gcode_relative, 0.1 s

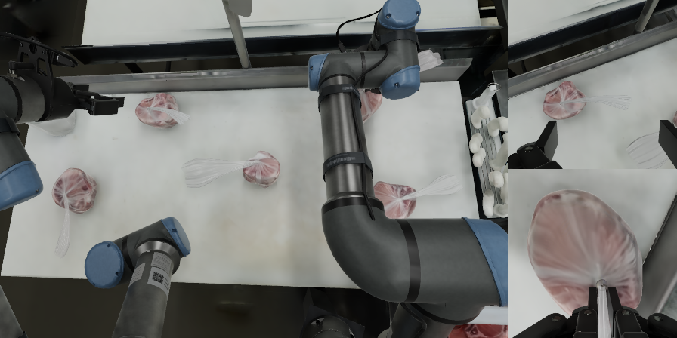R 727 -174 113, -1 0 -100, 75 66 0, 11. L 374 353 418, 50 -2 -87, -2 -100 1, 87. Camera 230 -133 1004, 16 20 -97, 36 -92 -13

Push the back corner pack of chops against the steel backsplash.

T1 G91 G1 X0.0 Y0.0 Z0.0 A0.0 B0.0 C0.0 S26.5
